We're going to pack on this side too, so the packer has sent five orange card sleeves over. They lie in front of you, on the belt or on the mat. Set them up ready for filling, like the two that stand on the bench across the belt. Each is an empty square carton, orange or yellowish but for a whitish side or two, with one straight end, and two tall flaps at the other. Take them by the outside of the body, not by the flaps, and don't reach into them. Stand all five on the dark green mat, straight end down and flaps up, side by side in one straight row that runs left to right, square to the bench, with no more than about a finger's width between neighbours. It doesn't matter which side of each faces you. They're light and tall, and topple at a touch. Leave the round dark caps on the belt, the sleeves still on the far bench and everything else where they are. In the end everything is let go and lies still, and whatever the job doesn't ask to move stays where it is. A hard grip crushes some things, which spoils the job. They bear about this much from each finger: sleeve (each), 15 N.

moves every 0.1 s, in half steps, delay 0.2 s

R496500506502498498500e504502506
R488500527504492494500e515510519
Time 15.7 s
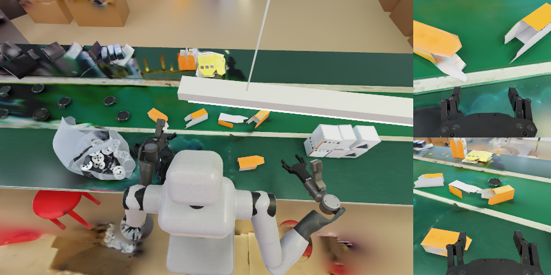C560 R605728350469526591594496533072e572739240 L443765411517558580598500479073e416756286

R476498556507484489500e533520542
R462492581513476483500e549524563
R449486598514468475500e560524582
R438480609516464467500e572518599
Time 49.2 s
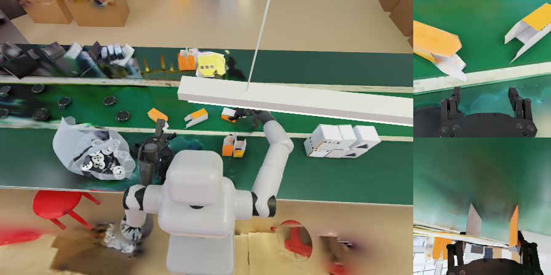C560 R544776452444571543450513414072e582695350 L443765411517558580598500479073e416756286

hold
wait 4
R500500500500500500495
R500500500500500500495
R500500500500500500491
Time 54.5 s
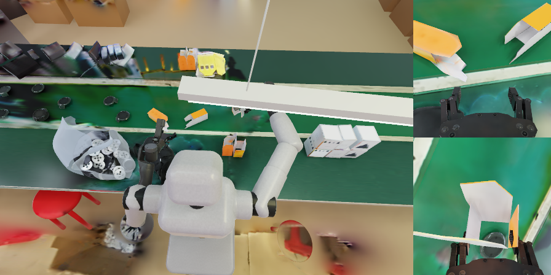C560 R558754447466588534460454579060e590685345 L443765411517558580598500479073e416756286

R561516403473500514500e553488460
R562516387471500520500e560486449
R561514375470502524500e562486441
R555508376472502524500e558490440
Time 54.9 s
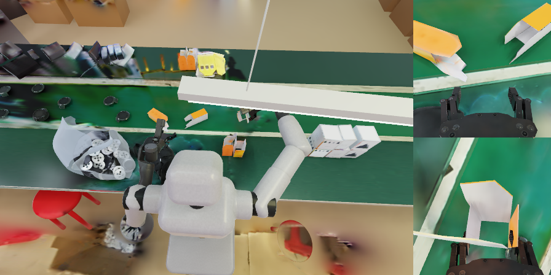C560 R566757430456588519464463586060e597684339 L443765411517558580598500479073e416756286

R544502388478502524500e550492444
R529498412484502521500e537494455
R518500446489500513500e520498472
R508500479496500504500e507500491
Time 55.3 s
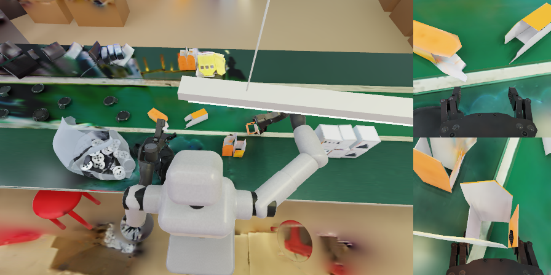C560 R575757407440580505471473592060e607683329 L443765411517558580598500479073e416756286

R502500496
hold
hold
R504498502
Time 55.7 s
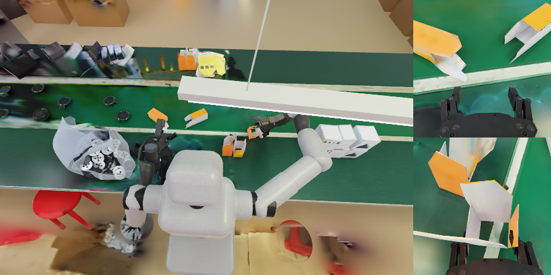C560 R575758404439579504471474592060e609682327 L443765411517558580598500479073e416756286

R504500502
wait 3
R497506488492504503500e500500500
R489522457477512508500e504500494
R478540419457520513500e509500487
R474546398445524516500e511500485
R475538402449522514500e509500485
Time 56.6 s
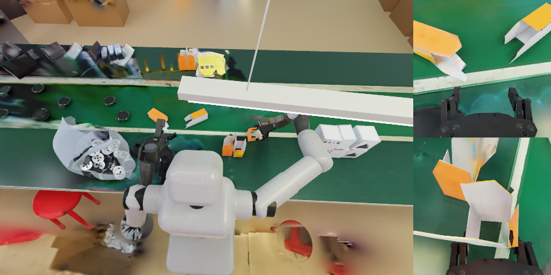C560 R573761396434575497482488598060e610682325 L443765411517558580598500479073e416756286

R483524431465516511500e507500487
R492508469484506505500e504500496
R497502492
hold
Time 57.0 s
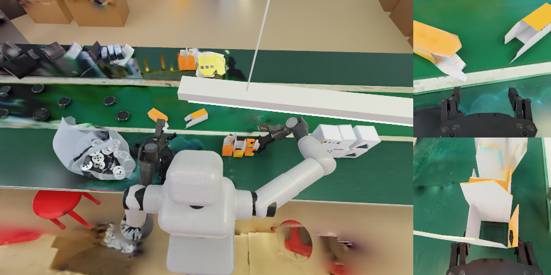C560 R570767382428568487494513599060e611682323 L443765411517558580598500479073e416756286

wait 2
R496500500
R492502501
R492506501
R492506499
R492506499502500500500e505514492
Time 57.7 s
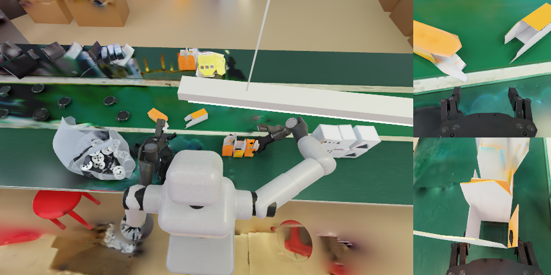C560 R569767382428568486493513599060e611683323 L443765411517558580598500479073e416756286

R492506499e505514492
R492504501
R496506500
R500508500
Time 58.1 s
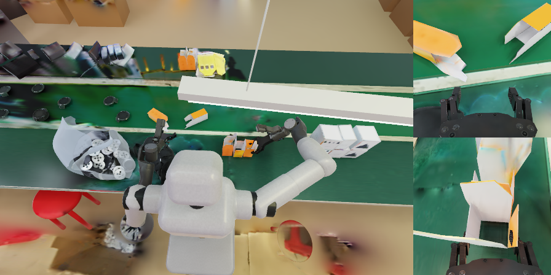C560 R567768382428568487493512599060e612684322 L443765411517558580598500479073e416756286

R500510500
R500508500
R500506500
hold
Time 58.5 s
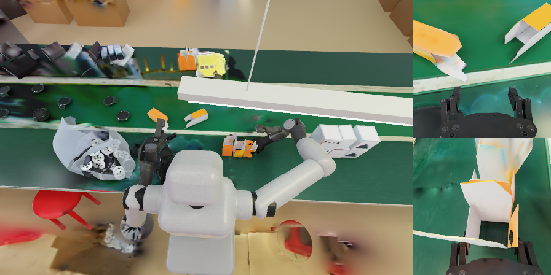C560 R567769382428568487494512599060e612684323 L443765411517558580598500479073e416756286

hold
hold
hold
R498500500500498500514
R500500500500498500513
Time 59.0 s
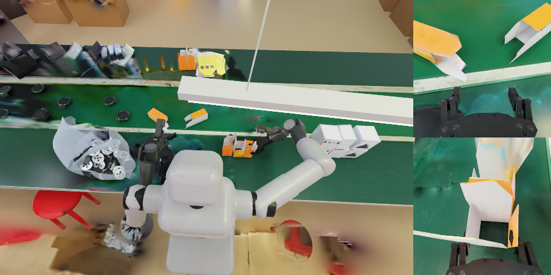C560 R567770382428568487494512599060e612685323 L443765411517558580598500479073e416756286

R500500500500500500509
hold
hold
hold
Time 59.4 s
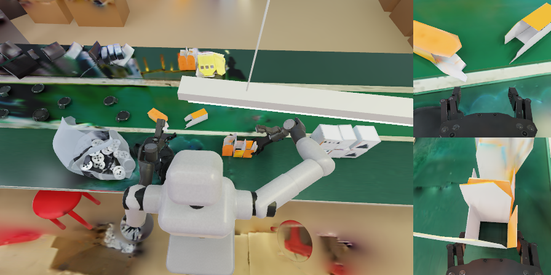C560 R567770382428568487493512599072e611685323 L443765411517558580598500479073e416756286

hold
R510492499
R520484499
R524480502
R514486503
R514486503
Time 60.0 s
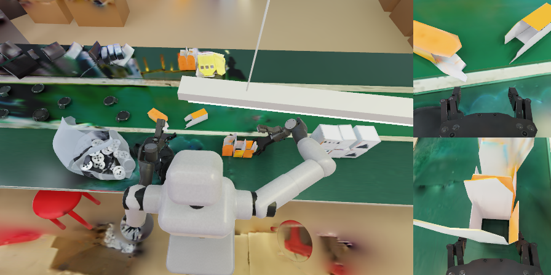C560 R570767382428568486493513599072e612683323 L443765411517558580598500479073e416756286

R518482501
R524482500
R524486498
R526488498
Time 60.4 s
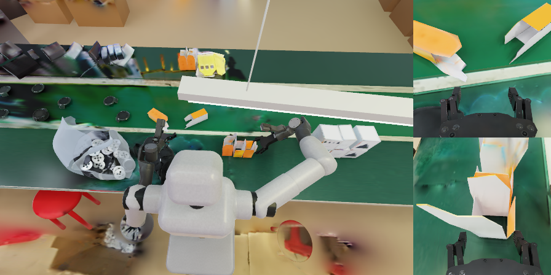C560 R573764382427567487493512599072e611680323 L443765411517558580598500479073e416756286

R522484498504502496500
R512488497
R504496500
hold
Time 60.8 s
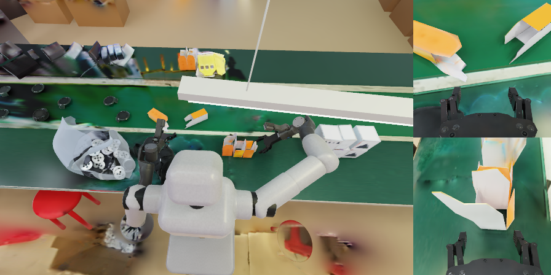C560 R577762381429569489495510599072e610676323 L443765411517558580598500479073e416756287

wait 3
L502476502502506502495
L504452506506512504495
L514426523511518507492
L522420532513522509494
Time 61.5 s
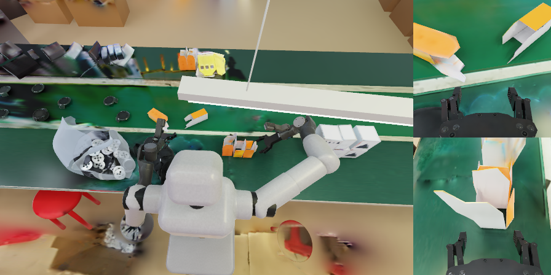C560 R577762382429569489495510599072e611676323 L444761412520557580597501475068e413755290

L536416545513522507500
L540424553511520507500
L549426561511518507500e469464599
L549432565508516505500e473458600
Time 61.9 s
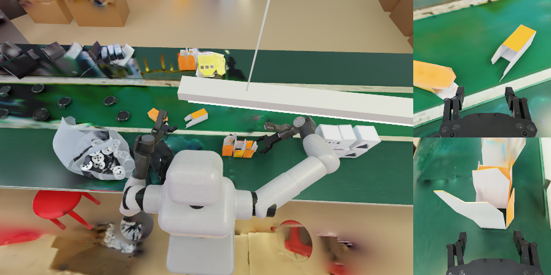C560 R577762382429569489495510599072e611676323 L451745420530552580591509461063e405751303

L527460540521532541500
L507484514534548574500
L492506499535552588500
L494506498533550586500
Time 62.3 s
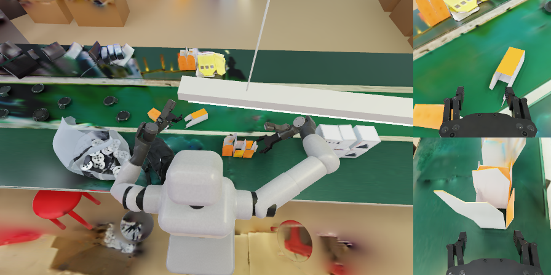C560 R577762382429569489495510599072e611676323 L458736428535549580573539444063e392737318

L494504498532550584500
L498502500534552584500
L496502500534550584500
L498502500534550582500
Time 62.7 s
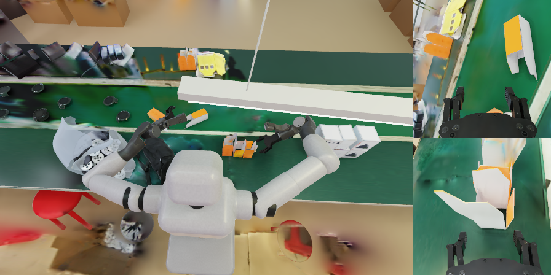C560 R577762382429569489495510599072e611676323 L458736428535549580510582444063e376715321

L498500500520528547500
L496502500503506512500
hold
hold
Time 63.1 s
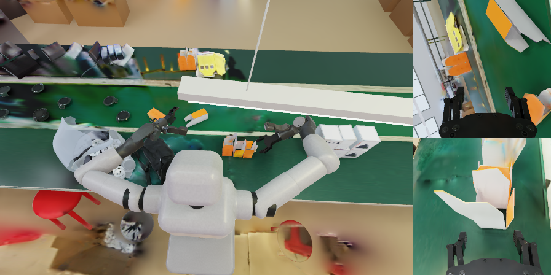C560 R577762382429569489495510599072e611676323 L458737427534550580469586460063e374708322

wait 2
L500500506502500500500e502500502
L510494525510504501500e507504512
L528488548521512506500e516508527
L545488563531520512500e525508540
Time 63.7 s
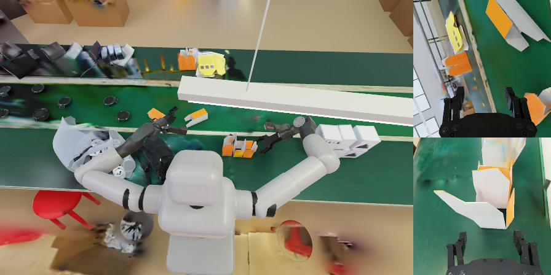C560 R577762382429569489495510599072e611676323 L458736430535548581468587463063e375708324

L565488567537526515500e534506552
L585496564540534521500e543502561
L608504554542546527500e551496570
L623520537543554535500e558486574
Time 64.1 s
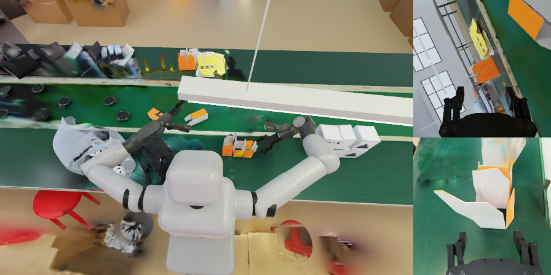C560 R577762382429569489495510599072e611676323 L471733443547530583453588495063e381708333

L628540516541560543500e566476575
L618562495536566551500e570464573
L593582485528566558500e573454569
L555592484521564563500e575448561
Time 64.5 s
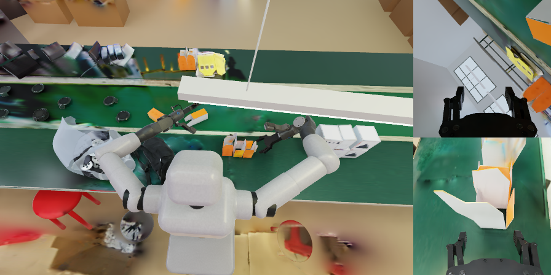C560 R577762382429569489495510599072e611676323 L497741446573525563438565545063e394704348

L513592487515558567500e574442553
L472580502511548569500e569440541
L443560514509538566500e565442533
L426534526506526560500e558446524
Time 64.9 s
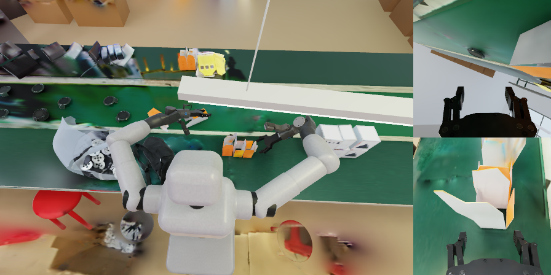C560 R577762382429569489495510599072e611676323 L502761442575557534444528578063e408694358

L422514530504518550500e547454517
L440496527503510536500e537466511
L461494519502504522500e522480504
L488496507501502508500e510492503
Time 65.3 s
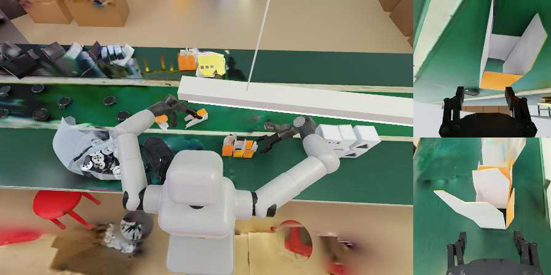C560 R577762382429569489495510599072e611676323 L487766446554580526449507586063e417685362

hold
hold
hold
hold
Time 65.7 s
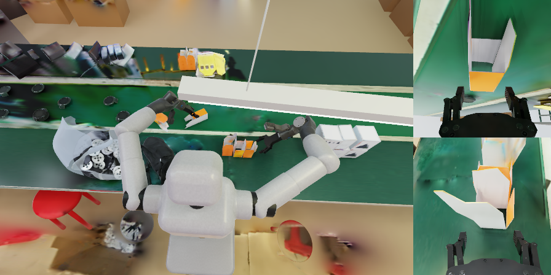C560 R577762382429569489495510599072e611676323 L485766447552582526450505586063e419684363

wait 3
L506524504e512516503
L517568509e537546509
L520586502e541556509
L510554495e522532504
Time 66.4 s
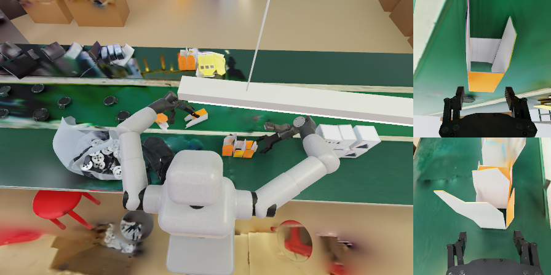C560 R577762382429569489495510599072e611676323 L487770449552581527450504586063e421686363

L500516498
hold
hold
hold
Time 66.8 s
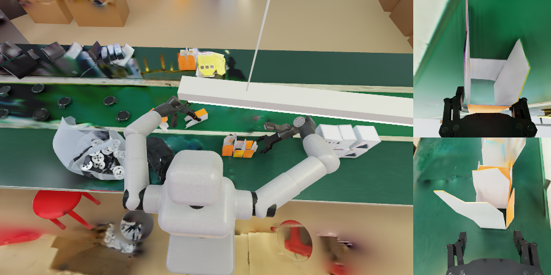C560 R577762382429569489495510599072e611676323 L488777449551582526450505586063e425691364

L500502500500500502495
L500502500500500502495
L500500500500500500491
L498500500500500500491
L498500500500500500491
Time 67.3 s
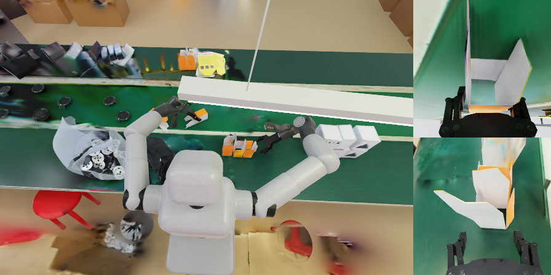C560 R577762382429569489495510599072e611676323 L488777448551582525450505586054e425691364

L498500500500500500491
L498500500500500500491
L500500500500500500491
L500500500500500500491
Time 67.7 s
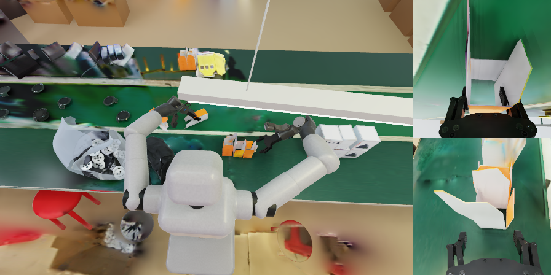C560 R577762382429569489495510599072e611676323 L488777448551582525450504586044e425691364

L500500500500500500495
L500500500500500500495
L500480500498498498495
L502460498494496496506
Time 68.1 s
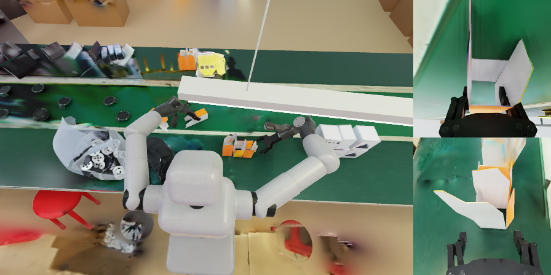C560 R577762382429569489495510599072e611676323 L488777448551582525450505586044e425689364

L511442487487490493500
L518436473483484489500
L525436456483484487500
L528438444483486487500
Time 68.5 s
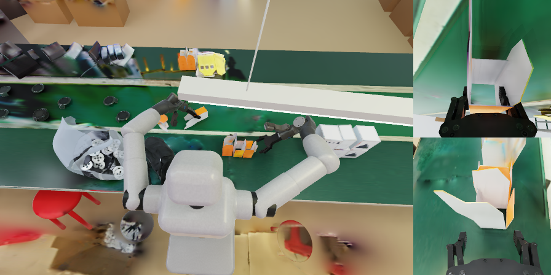C560 R577762382429569489495510599072e611676323 L489768445553582522444514581044e421686363

L519462464467460484500
L509484489450432482500
L502500498446424482500
L502502496446424480500
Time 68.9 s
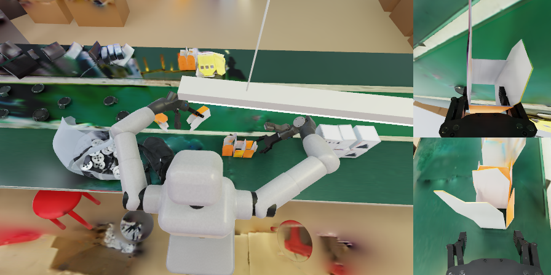C560 R577762382429569489495510599072e611676323 L493760439556581520422543546044e415684361

L500504498444422480500
L498504496440418480500
L496506496436414481500
L498504494438416481500
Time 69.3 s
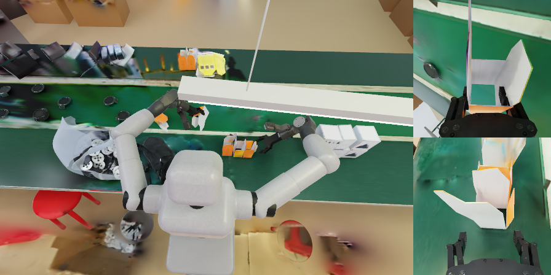C560 R577762382429569489495510599072e611676323 L493759439556580520420559489044e413688361

L502504494444422480500
L502502496444424480500
L502504496467458488500
L504502496494492496500
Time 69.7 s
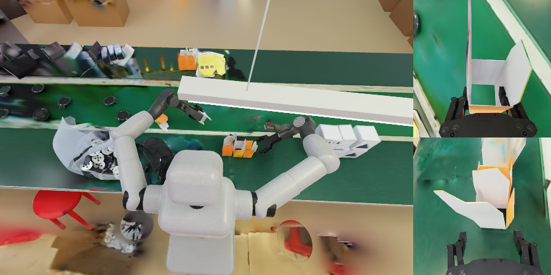C560 R577762382429569489495510599072e611676323 L493760439556580519458548423044e412691360

hold
hold
hold
hold
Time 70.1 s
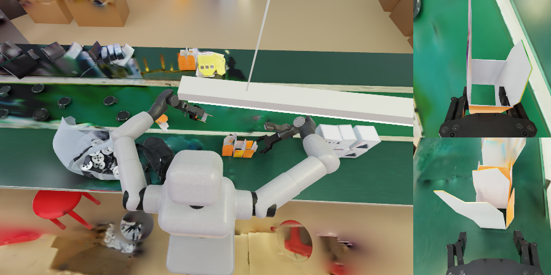C560 R577762382429569489495510599072e611676323 L493760438557580519461547421044e411692360

L514504473490496495500
L528506446479490488500
L524506448483492489500
L524506448485494491500
L530504440481492487500
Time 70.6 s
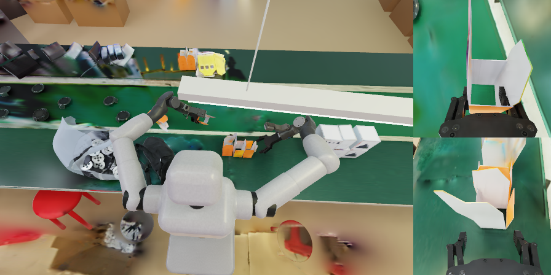C560 R577762382429569489495510599072e611676323 L497761430561578514469540414044e408694359

L530506440481492487500
L528506440483492489500
L529502434483494487500
L529502434483494487500
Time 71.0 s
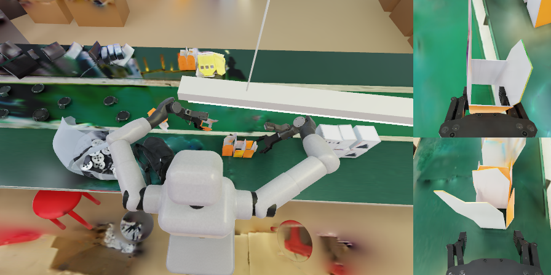C560 R577762382429569489495510599072e611676323 L502762419566575509477531408044e404696356

L523504434483492489500
L525502430483494489500
L523500432483494489500
L521502432483492487500
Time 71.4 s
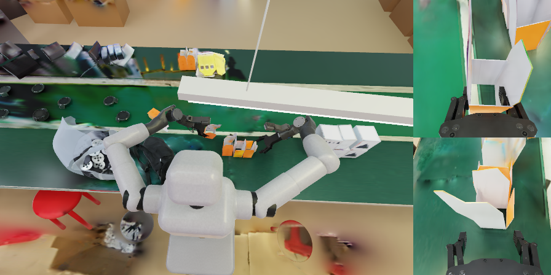C560 R577762382429569489495510599072e611676323 L508762404572569503485520403044e398700353

L519504432481492487500
L517506437481494487500
L511502463491498493500
L510512473489496493500
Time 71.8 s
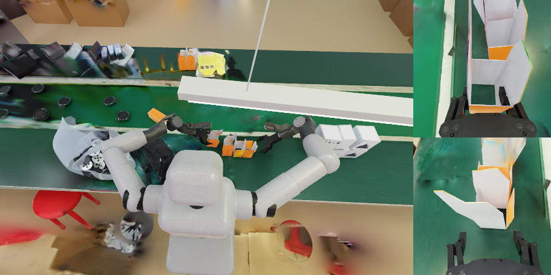C560 R577762382429569489495510599072e611676323 L512762393578563500492510401044e395703350

L514516475485494491500
L514520473485496491500
L513512481489496491500
L509508487494498494500
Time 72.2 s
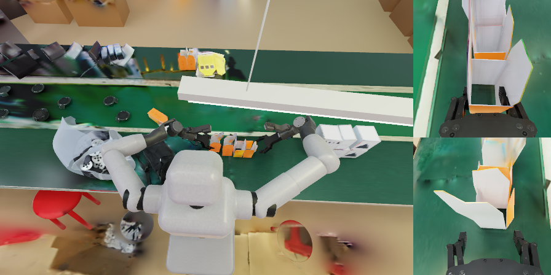C560 R577762382429569489495510599072e611676323 L514765388581558497495502400044e394707348

L508508493
L510510497
L510512499
L508514497
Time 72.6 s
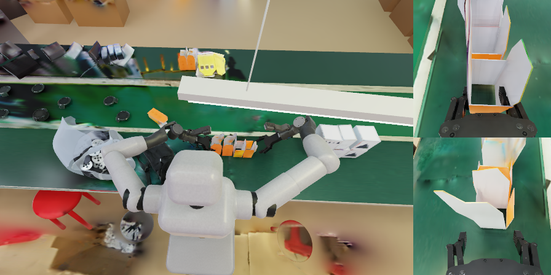C560 R577762382429569489495510599072e611676323 L516767387583556496496499400044e395709347

L508514497
L508512497
L504506498
hold
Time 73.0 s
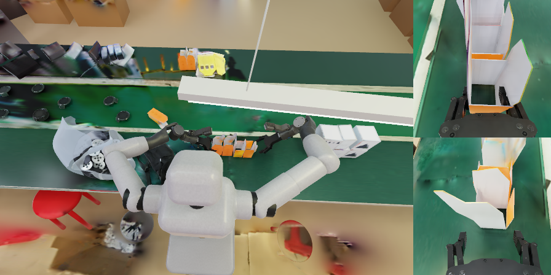C560 R577762382429569489495510599072e611676323 L517769386583556496496499400044e396710348

hold
hold
L502502498500500500528
L502502500500500500528
L500500498500500500519
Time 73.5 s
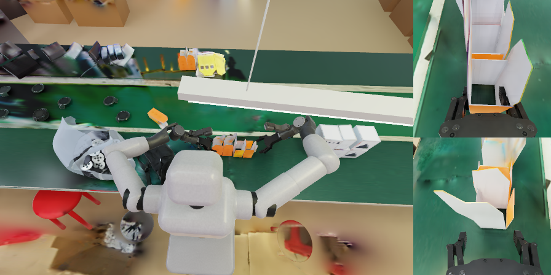C560 R577762382429569489495510599072e611676323 L517769386583556497497499400052e396710348

hold
hold
hold
hold
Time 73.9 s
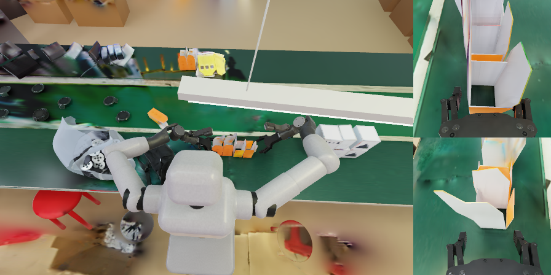C560 R577762382429569489495510599072e611676323 L517769386583556496496499400071e395709347

L476482502
L454462503
L445456510507502510500
L447458512511506517500
L449470520516510525500
L446486528518512531500
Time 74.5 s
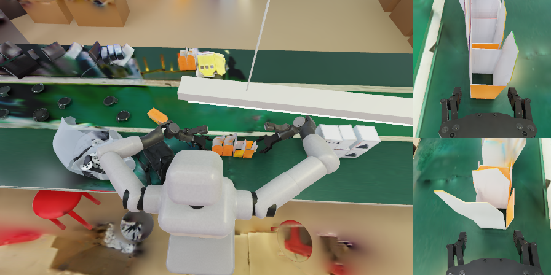C560 R577762382429569489495510599072e611676323 L507763387579562496494501400071e390704346

L444496534516512531500
L443502542516510531500
L462500533512506521500
L464500531509504517500
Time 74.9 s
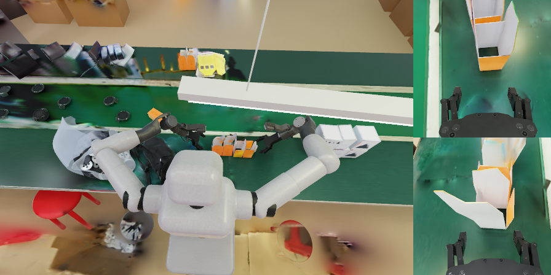C560 R577762382429569489495510599072e611676323 L495763393562579499484511402071e390696347

L451508538510506523500
L449506542510506521500
L451504544509506519500
L447508544512506521500
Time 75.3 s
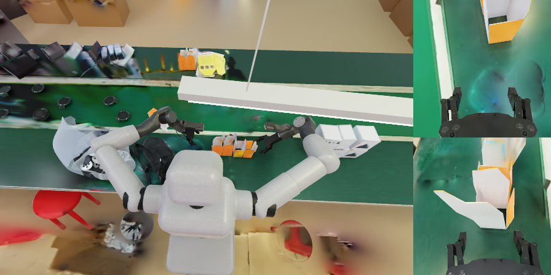C560 R577762382429569489495510599072e611676323 L484765401548588502477515404071e391691349

L445506546512506523500
L468502528505504514500
L468500530505504514500
L453504540507506519500
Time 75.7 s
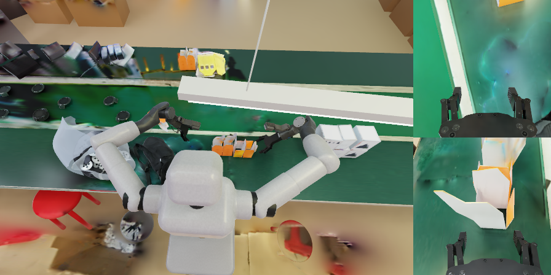C560 R577762382429569489495510599072e611676323 L474767408536593506472517406071e393687351

L445504548510506521500
L464500531507504514500
L464500531507504514500
L451500540507506518500
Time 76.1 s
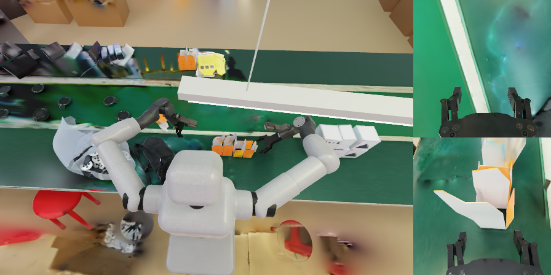C560 R577762382429569489495510599072e611676323 L465768416524596510466518408071e396685352

L443500546508504521500
L464498533505502514500e515474509
L466496531505504514500e517472509
L447494542510506521500
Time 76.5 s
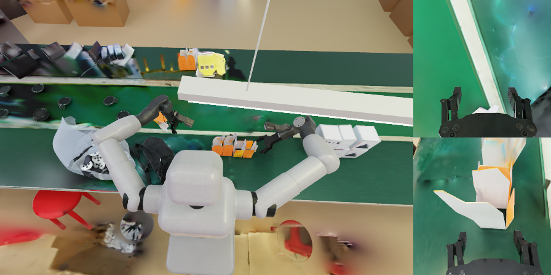C560 R577762382429569489495510599072e611676323 L456769422514598513462518409071e398683353

L441494547510506523500
L464496531505504514500
L464494531505502514500
L449492538508504521500
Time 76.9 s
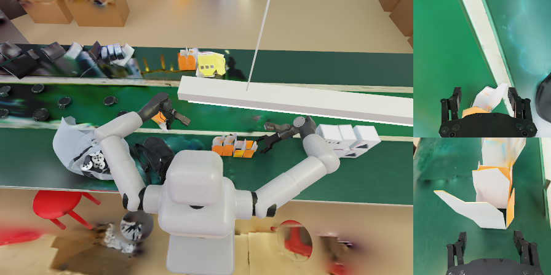C560 R577762382429569489495510599072e611676323 L445768431500598519455517412071e402679355

L443490544508506525500e527476512
L443490542508508527500e533474512
L443486542510506527500
L451488536508506523500
